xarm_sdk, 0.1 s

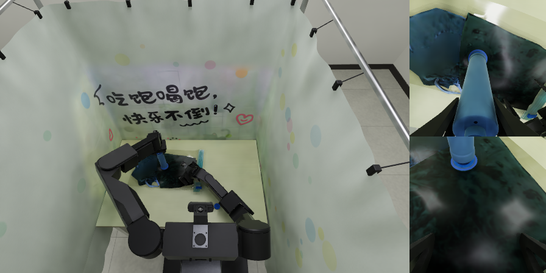R 464 127 43, 41 61 -68, 84 -54 2, 99. L 526 270 180, 0 1 -100, 23 -97 -1, 40. Camera -154 -36 1358, 56 2 -83, 1 -100 -2
right.set_servo_cartesian([464.0, 126.8, 43.1, 178.6, -47.0, 58.2])
right.set_gripper_position(843)
left.set_servo_cartesian([526.4, 269.8, 180.3, -179.4, 0.1, 13.4])
left.set_gripper_position(339)

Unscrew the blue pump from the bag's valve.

right.set_servo_cartesian([456.6, 114.7, 16.6, 179.4, -43.4, 57.3])
left.set_servo_cartesian([527.4, 268.8, 181.5, -179.9, 0.2, 22.9])
left.set_gripper_position(0)
